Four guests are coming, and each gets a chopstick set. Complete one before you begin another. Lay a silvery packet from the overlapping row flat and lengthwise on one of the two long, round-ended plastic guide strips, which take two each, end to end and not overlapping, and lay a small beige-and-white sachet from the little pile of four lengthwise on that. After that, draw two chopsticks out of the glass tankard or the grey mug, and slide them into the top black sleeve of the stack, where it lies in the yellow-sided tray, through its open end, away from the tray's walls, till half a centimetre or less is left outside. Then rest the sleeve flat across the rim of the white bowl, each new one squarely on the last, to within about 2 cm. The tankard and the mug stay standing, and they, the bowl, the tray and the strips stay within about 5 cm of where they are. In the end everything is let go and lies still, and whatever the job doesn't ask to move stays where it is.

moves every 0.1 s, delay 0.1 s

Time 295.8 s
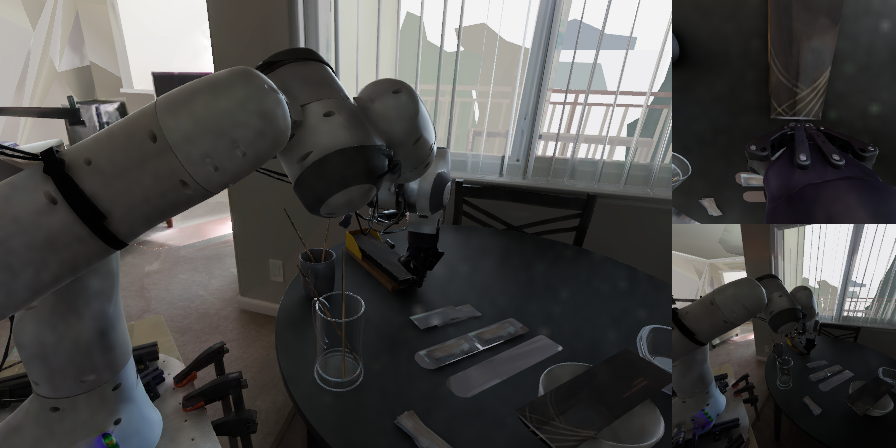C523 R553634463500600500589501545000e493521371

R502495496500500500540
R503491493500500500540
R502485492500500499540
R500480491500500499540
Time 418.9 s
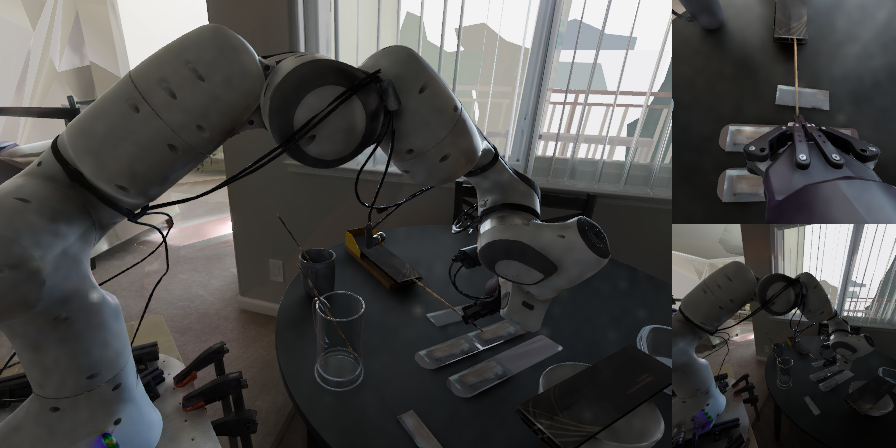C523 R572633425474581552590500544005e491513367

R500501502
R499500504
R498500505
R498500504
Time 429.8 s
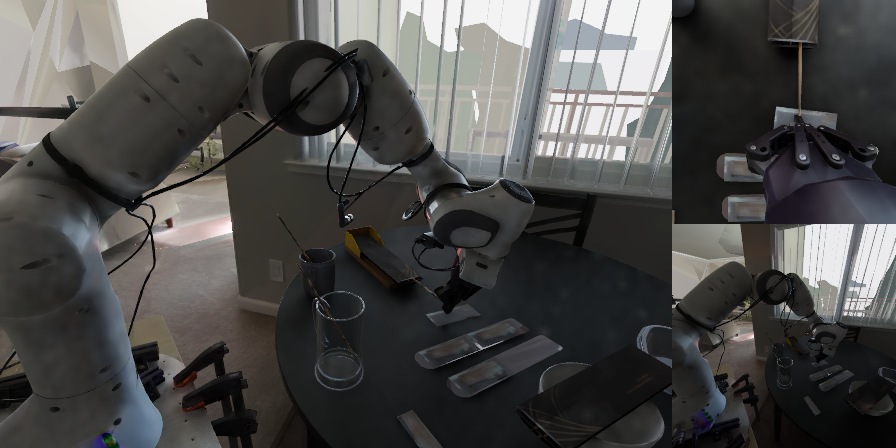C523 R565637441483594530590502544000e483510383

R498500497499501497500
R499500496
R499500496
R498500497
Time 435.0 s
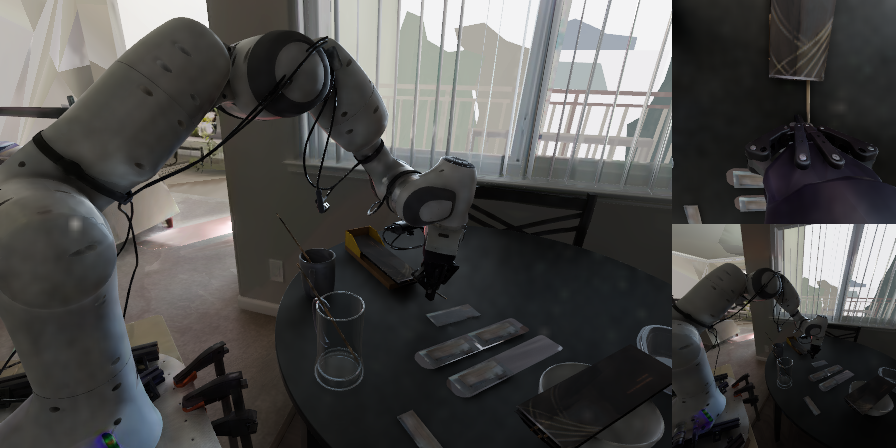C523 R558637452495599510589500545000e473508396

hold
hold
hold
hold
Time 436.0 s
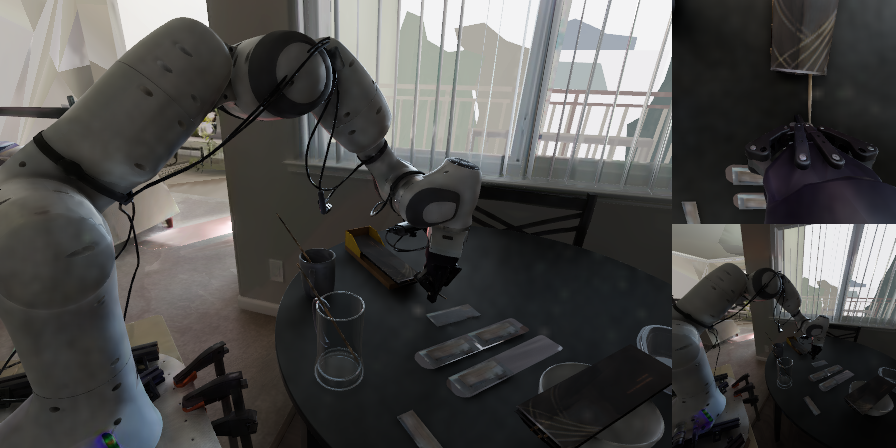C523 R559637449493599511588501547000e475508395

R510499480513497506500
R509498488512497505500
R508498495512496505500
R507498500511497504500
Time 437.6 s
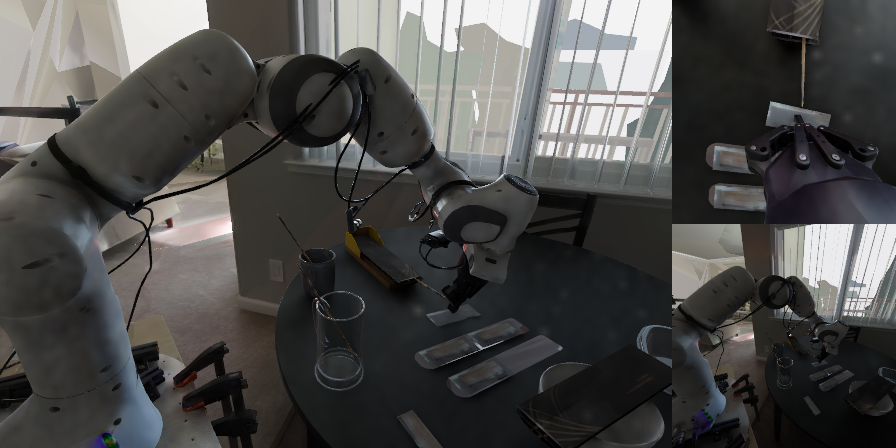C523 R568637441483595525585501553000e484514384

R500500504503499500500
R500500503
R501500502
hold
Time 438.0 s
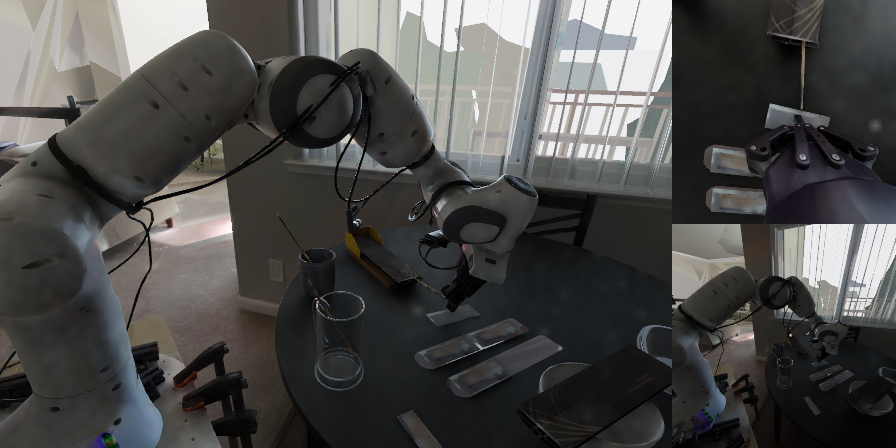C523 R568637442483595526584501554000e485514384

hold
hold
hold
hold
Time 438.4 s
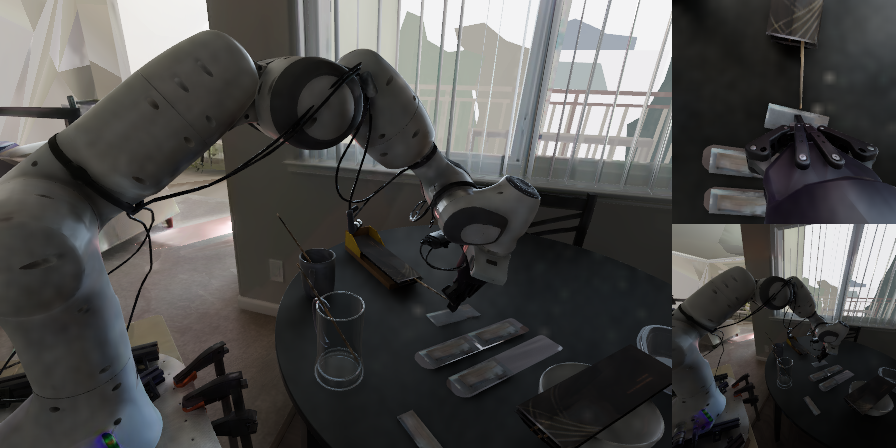C523 R568637442482595527584500554000e485514384

R498500503498500499500
R497500506497500498500
R496500509496500497500
R495500510494501496500
R494500511492501495500
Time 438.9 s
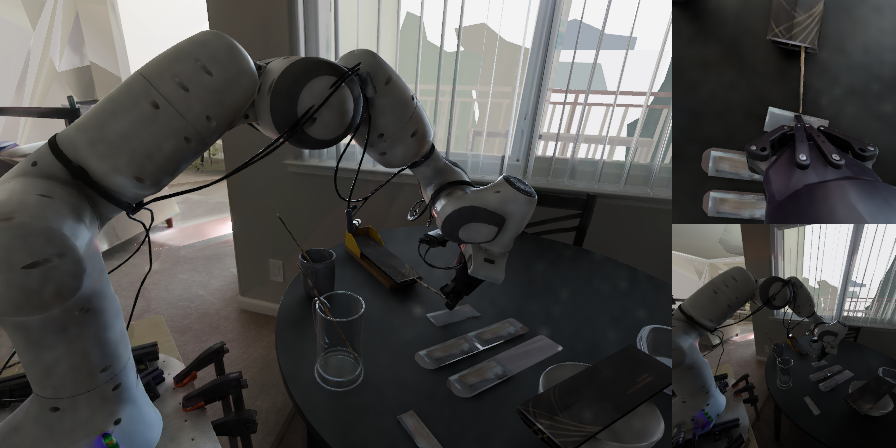C523 R567637444482595527584500555000e484514385

R493500510491502495500
R493500507490502495500
R493500505489502494500
R493499503489502494500
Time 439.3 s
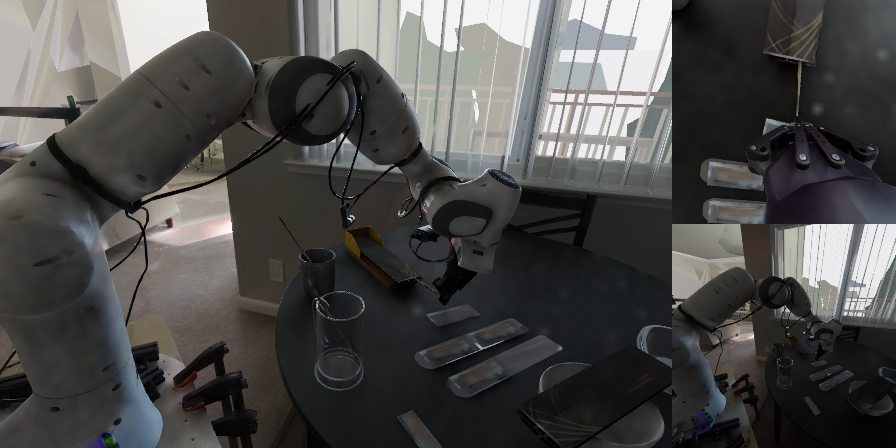C523 R565637450485596524584500555000e482514388

R493499502490502494500
R493498502490502494500
R493498500491502494500
R494497498492502495500
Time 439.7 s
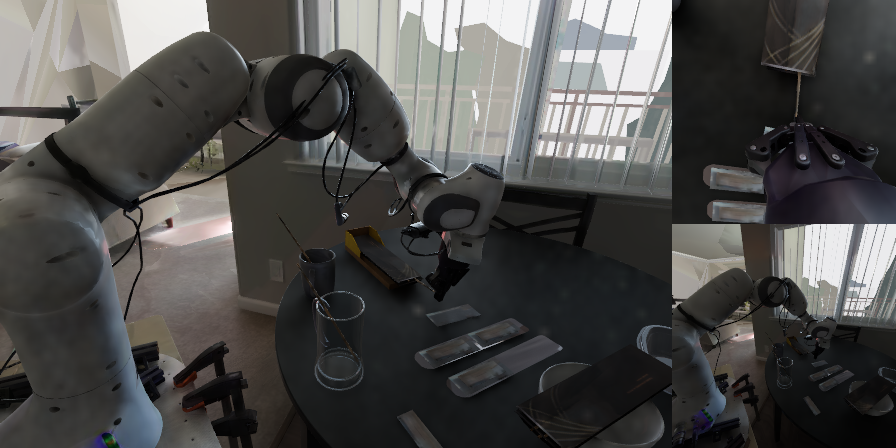C523 R563638453488598518584500555000e480514392

R494497497492502495500
R495496497492502495500
R495496496492502495500
R495495497493502495500
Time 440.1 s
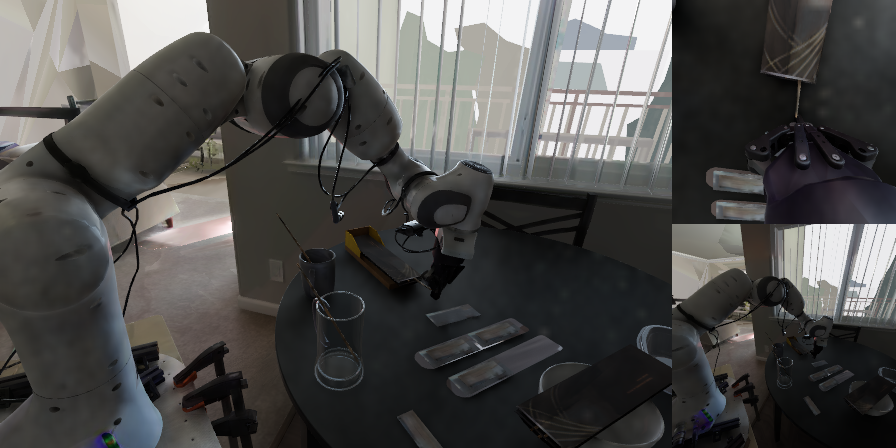C523 R562638455490598514584501555000e478514395

R496495497493502495500
R497495495494502496500
R498495493495501496500
R499496492496501496500
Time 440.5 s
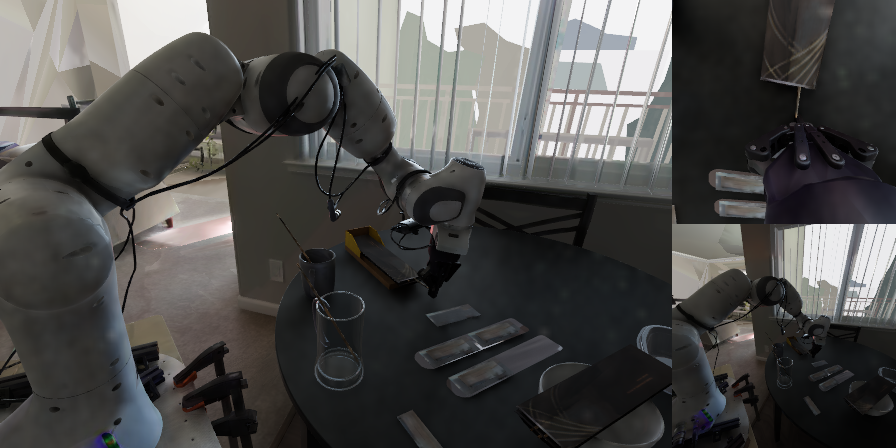C523 R560638457491599512584501555000e476514397

R500496491496502497500
R499496491496502497500
R499495491496502497500
R498495493497501497500
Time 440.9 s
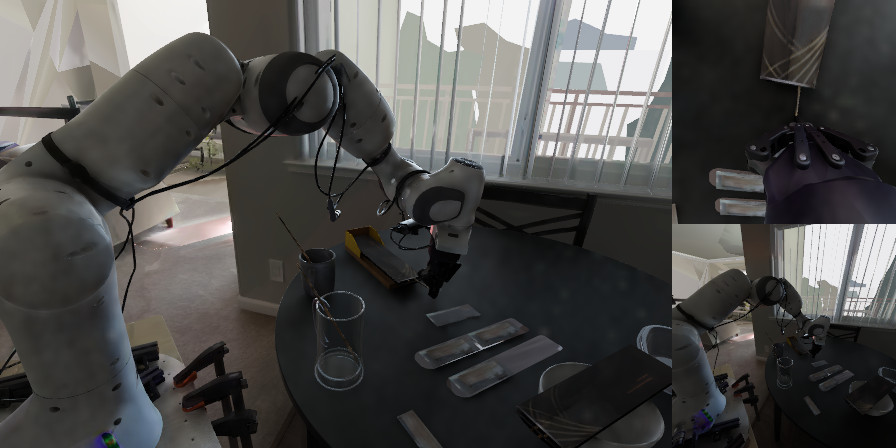C523 R561638456493599510584501554000e476514397

R497495496498501498500
R497496497
R498497498
hold
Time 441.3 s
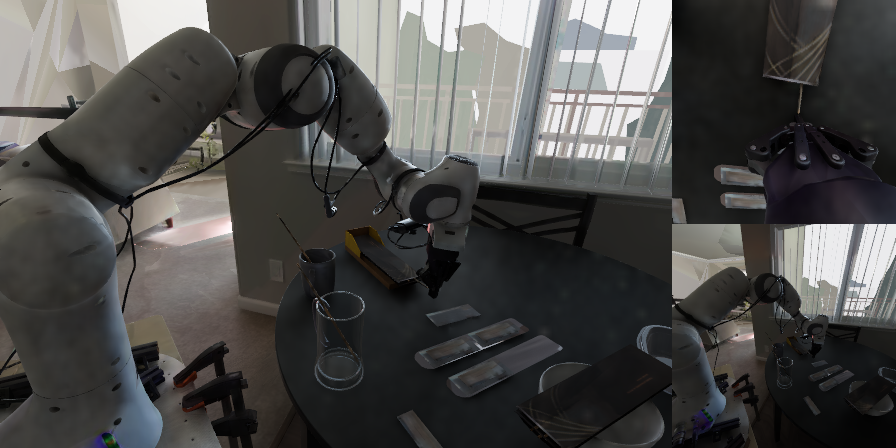C523 R560637455495600508585500553000e475512397

hold
R501502500
R501502501
R501501502
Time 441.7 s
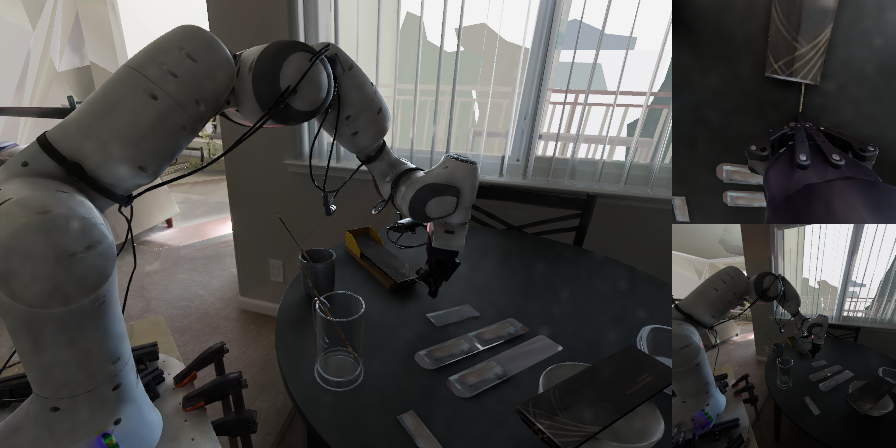C523 R560636454495600508585500553000e474511397

R502501502
R502501502
R502501502
R502501502
R502501502
R502501502
R502501502
R502501502
R501502501
R501502501
R501502501
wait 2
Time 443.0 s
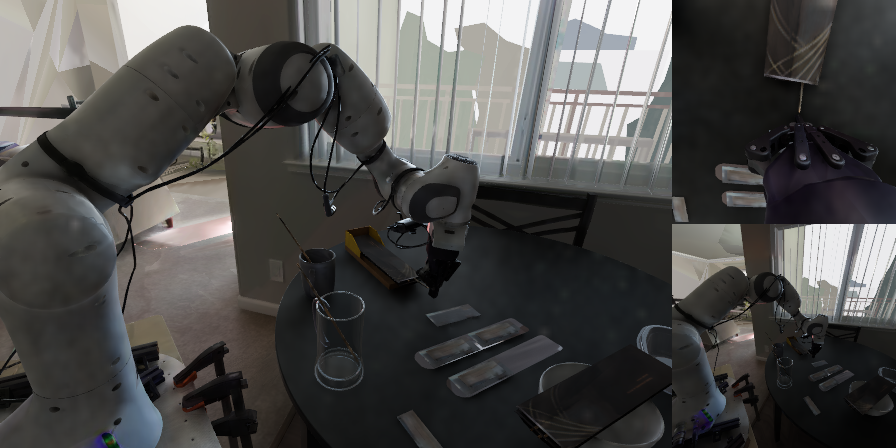C523 R560637455495600508585500553000e474511397

hold
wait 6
R497500501499502500500
R497500503498504500500
R494499507497505499500
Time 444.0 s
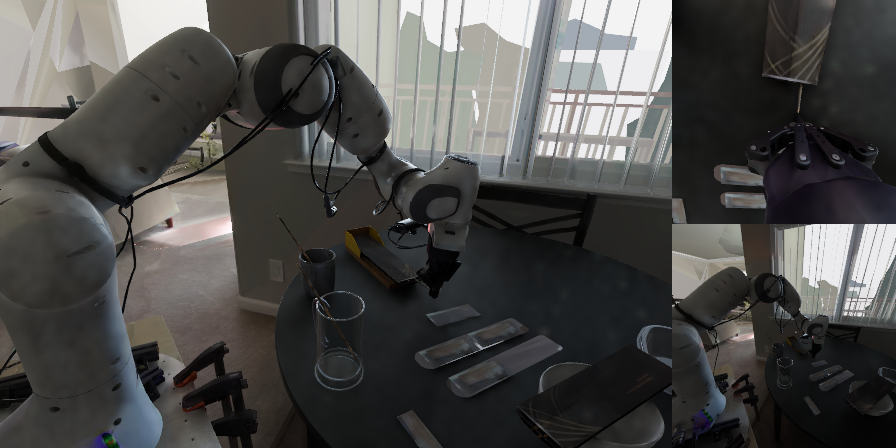C523 R561637455495600509585500553000e475512397

R492499510495505498500
R491499512493505497500
R491499512492505496500
R492499511492505496500
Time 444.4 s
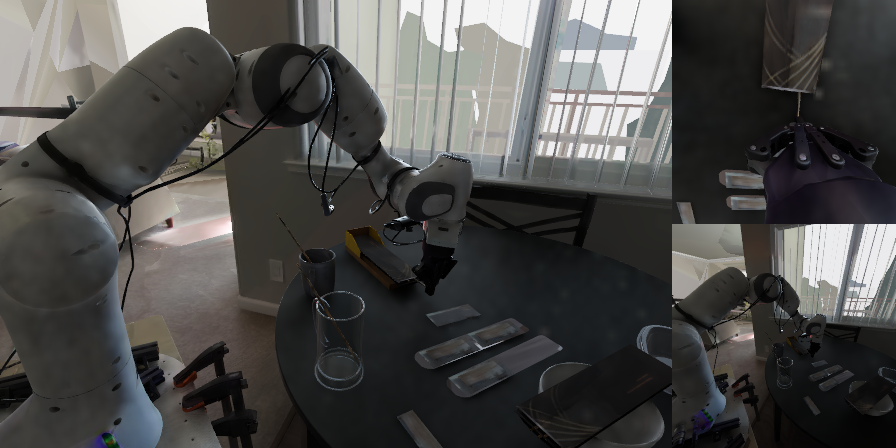C523 R558637458496600507587500549000e473512399

R493500510493505496500
R495500508494504497500
R496500507496504498500
R498499504496504499500
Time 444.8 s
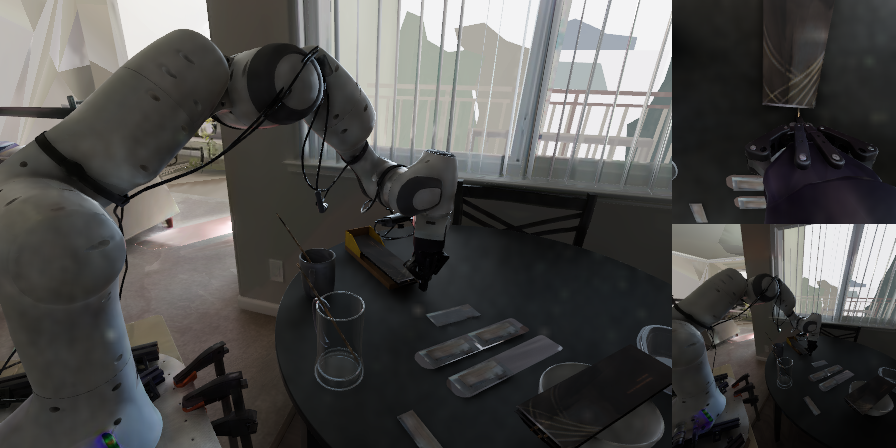C523 R556637462499600503588500547000e470512403

R498499503497504499500
R498499503497503499500
R497499504497503499500
R496499504497502499500
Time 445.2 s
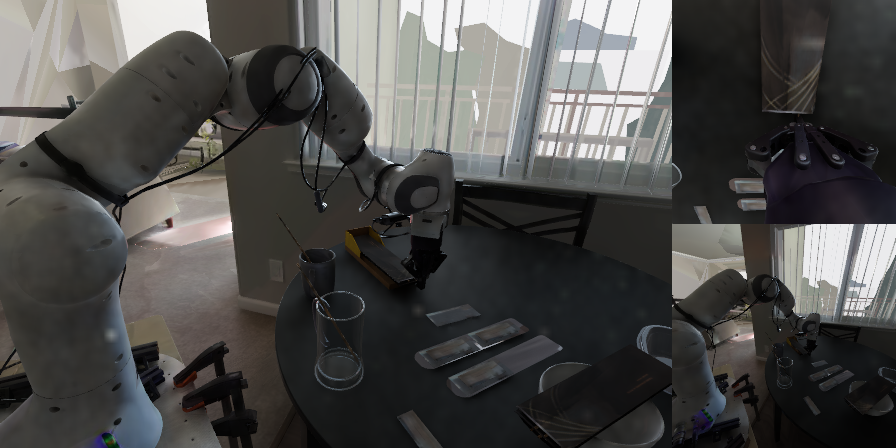C523 R555637464499600502590500544000e469513404

R496499504497502499500
R498500502497502499500
R499500499497502499500
R500500498497501499500
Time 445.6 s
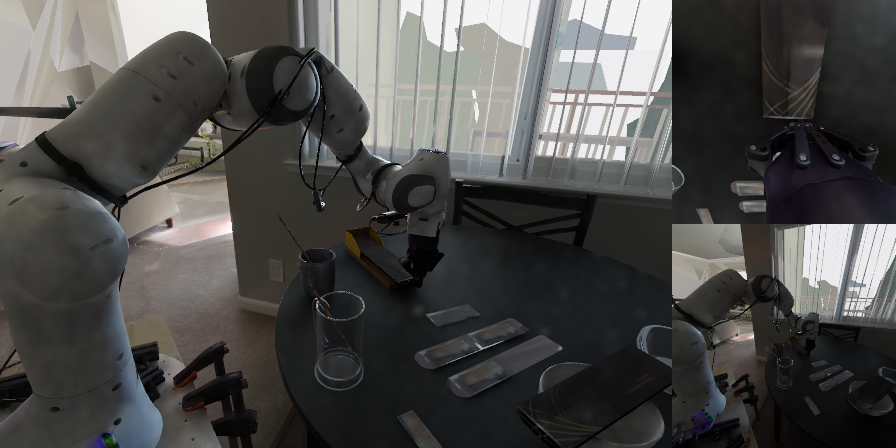C523 R553637466499600502590500544000e469513404

R501499497497501499500
R501499498497501499500
R501499498497501499500
hold
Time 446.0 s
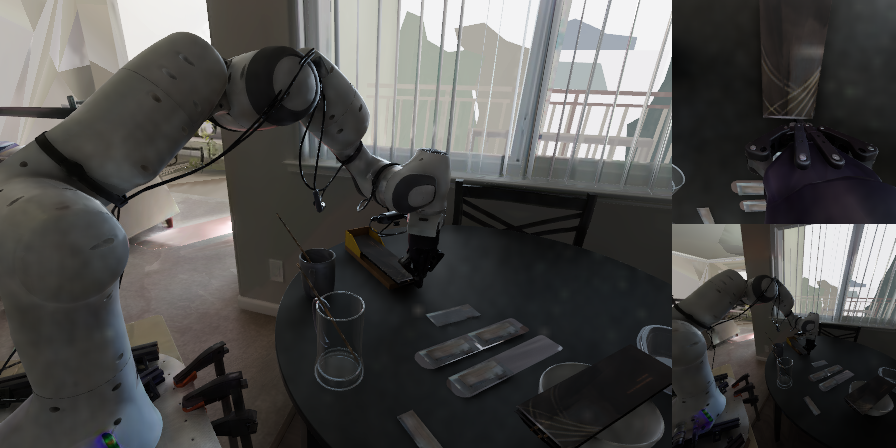C523 R554637466500600502590500543000e468513405

hold
hold
hold
hold
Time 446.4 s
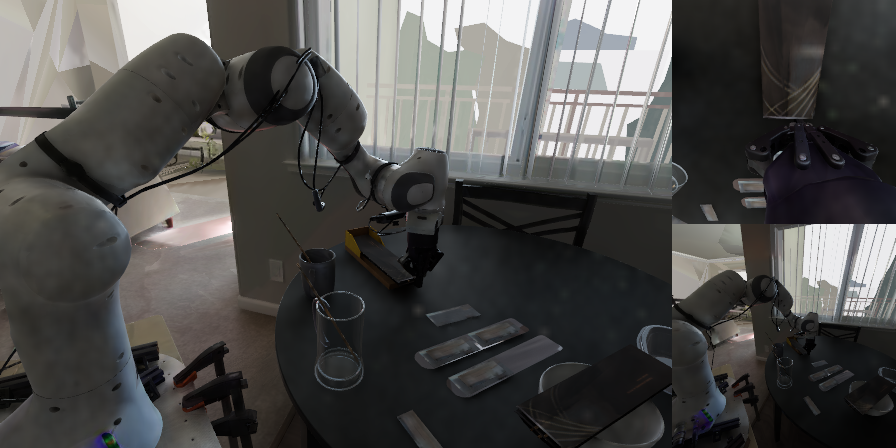C523 R553637466500600500590500543000e468514406

hold
hold
hold
hold
R501496497501500501540
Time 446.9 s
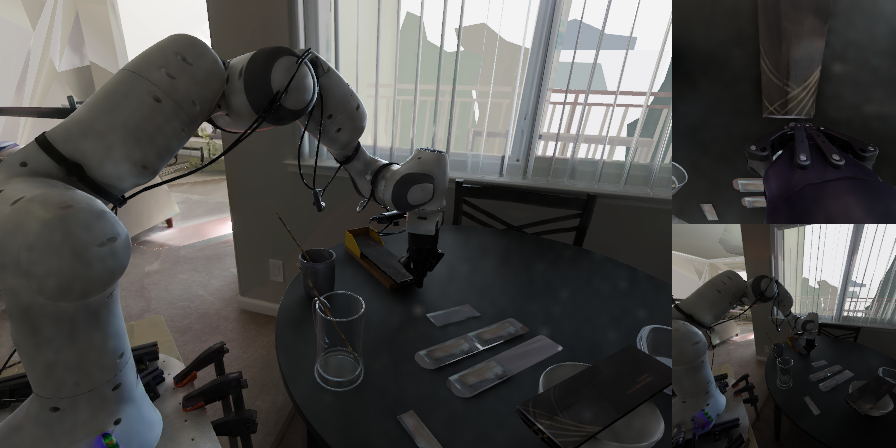C523 R554637466501600499590500543000e468514406

R502494494501500501540
R498487492501500501540
R493481490501500501540
R486476493501500501540
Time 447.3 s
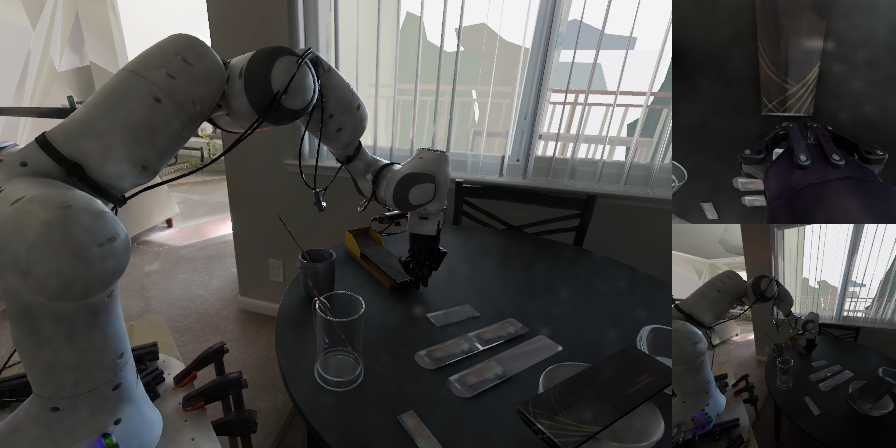C523 R555636465501600499591500542026e468513405

R479473495501499501540
R476476502500499501540
R474480509500499501540
R476489514500500501532
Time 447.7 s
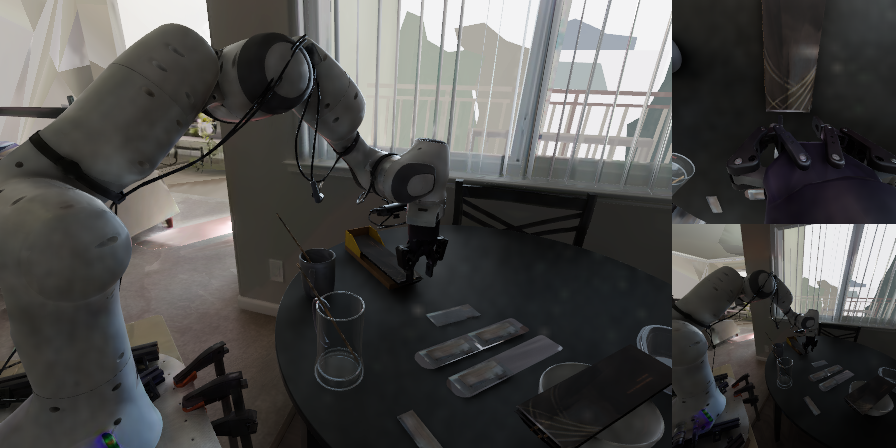C523 R553631466501600500590499543062e466510405

R478497515500500501523
R484500508500500501514
R488505505500500500505
R492509502
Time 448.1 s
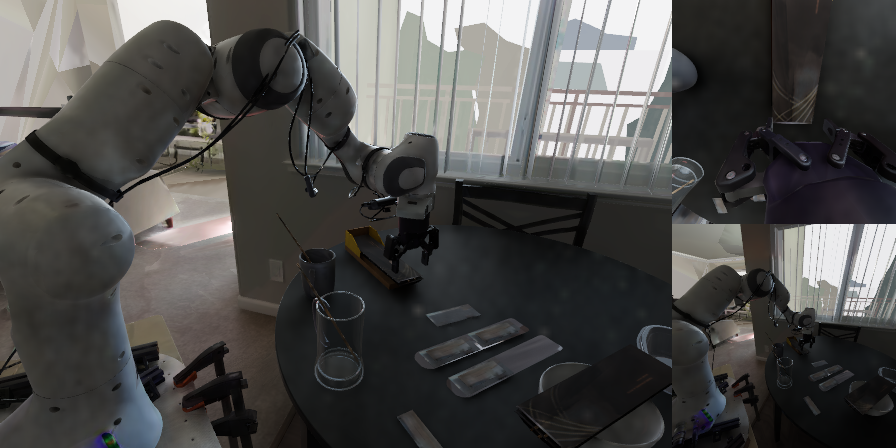C523 R548629471500600500590500543089e464509406

R494511501
R495512501
R497512501
R498511502
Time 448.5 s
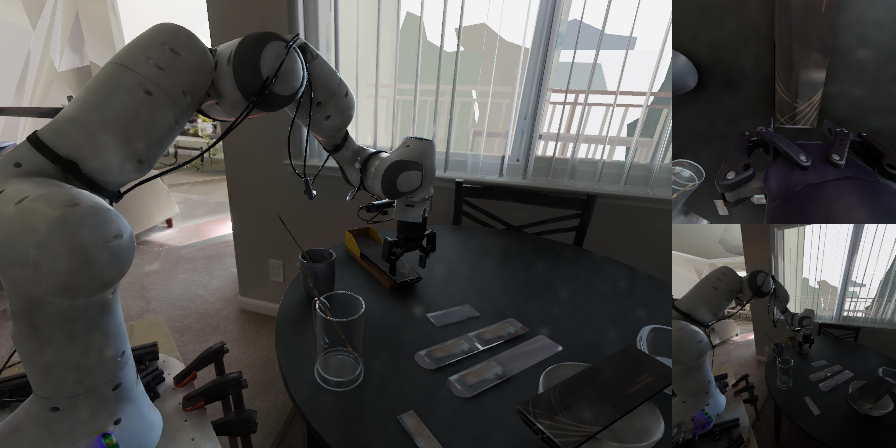C523 R546632470499600499590501543089e463510407

R499511504
R500511505
R500509505
R501506506
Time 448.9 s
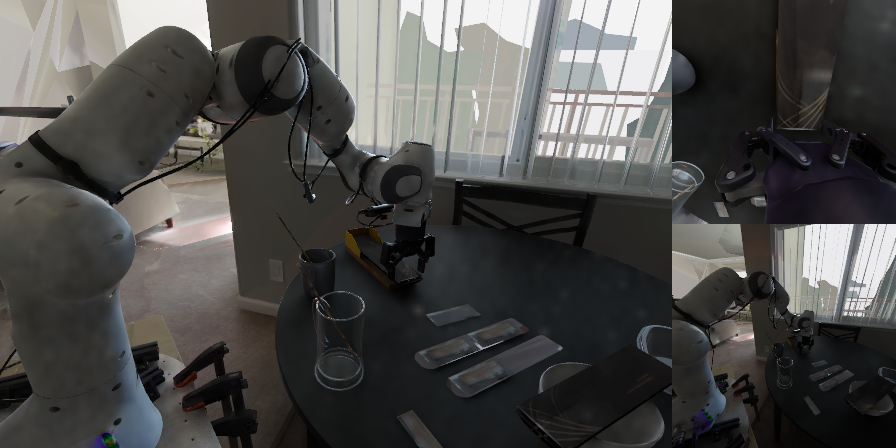C523 R546635470499600498590502543089e464511407

R501504506
R501502506
R501501506
R501501506
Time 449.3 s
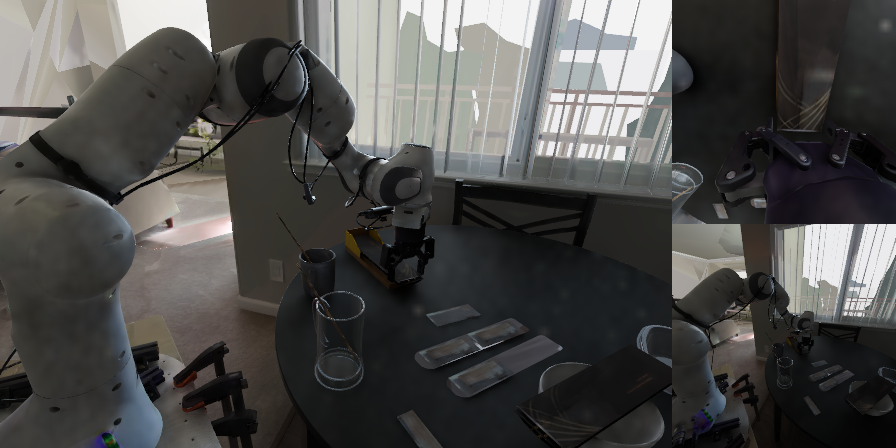C523 R546635470499600498590502543089e464511407

R500502505
R500502502
hold
hold
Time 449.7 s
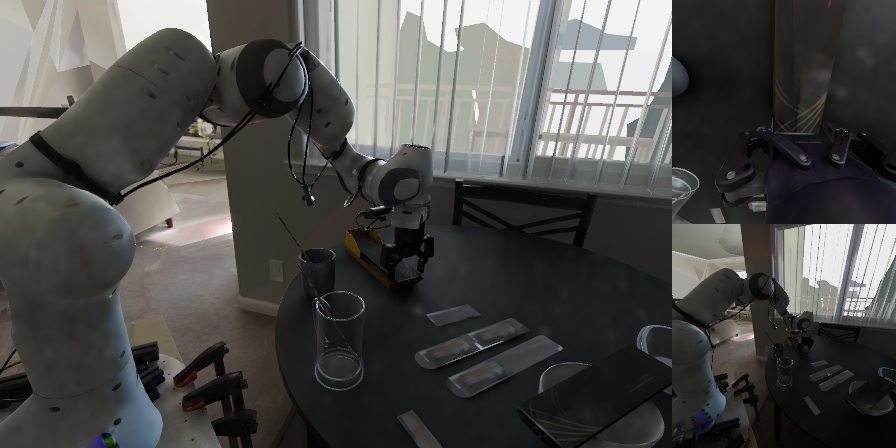C523 R546636471501600500590499543089e464512408

hold
R499499499
R498499499
R498499499
R498499500
R498499500
R498498500
R499498500
R499498500
R499498500
R499498499
R499498499
hold
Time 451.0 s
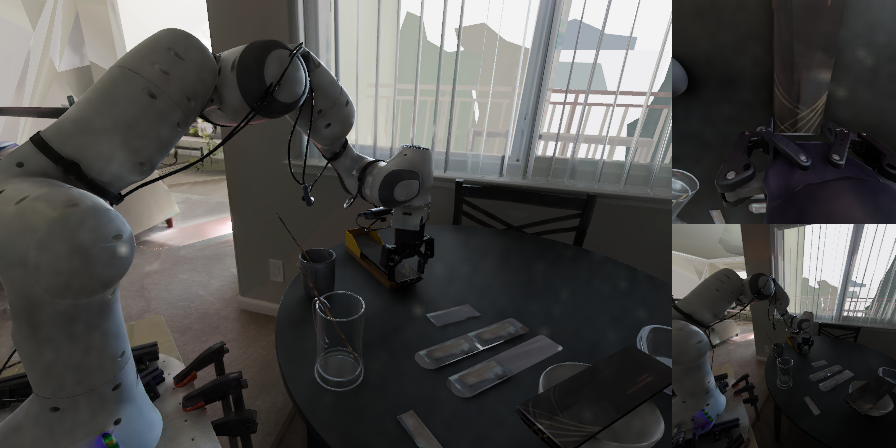C523 R546636471501600500591499542089e464512407

hold
hold
hold
hold
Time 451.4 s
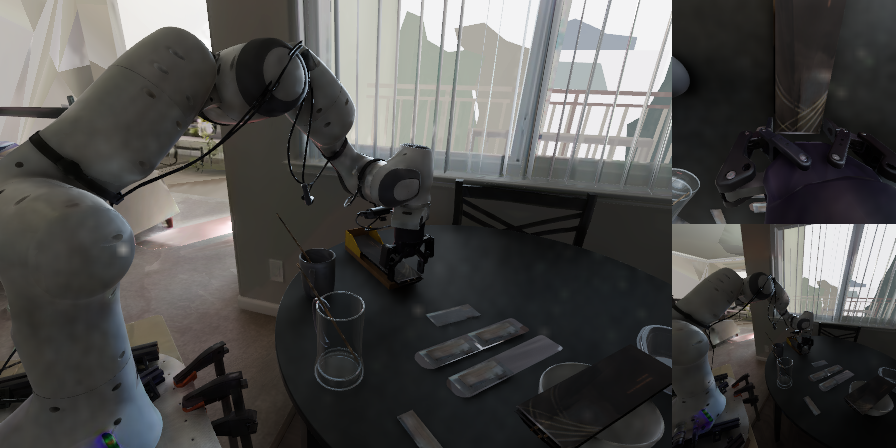C523 R546636471500600500591500542089e464511407

R500501500500500500460
R500500501500500500460
R500500501500500500460
R500500501500500500460
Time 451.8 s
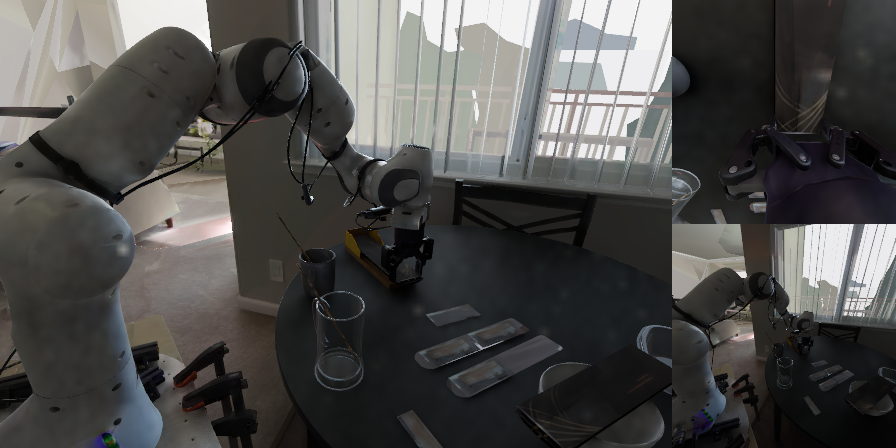C523 R546636471500600500591500542078e464511407

R500500501500500500460
R500500501500500500460
R501489499
R502478498
R502457495
